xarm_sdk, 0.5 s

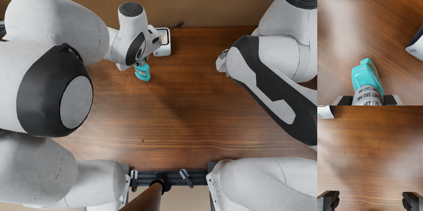R 323 -242 321, -3 0 -100, 2 -100 -1, 78. L 469 107 163, 0 0 -100, 59 -80 0, 33. Camera 23 29 896, 32 1 -95, -2 -100 -1
right.set_servo_cartesian([323.1, -242.1, 320.6, -179.7, 1.6, 1.0])
right.set_gripper_position(850)
left.set_servo_cartesian([469.1, 107.0, 163.0, -179.9, 0.1, 36.4])
left.set_gripper_position(361)

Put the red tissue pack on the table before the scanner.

left.set_servo_cartesian([470.6, 106.6, 163.4, -180.0, 0.1, 36.4])
left.set_gripper_position(630)
